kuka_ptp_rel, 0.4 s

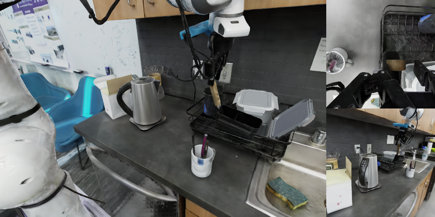R joints -29 -4 1 -111 13 112 62, 519 -223 295, 16 15 -98, 99 -9 15, 45. Camera -56 -413 500, 71 52 -47, 56 -82 -6

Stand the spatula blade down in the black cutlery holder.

PTP_REL {A1 -0.22, A2 -0.05, A3 0.74, A4 -0.04, A5 -0.98, A6 0.56, A7 1.36}
GRIP(60.0)
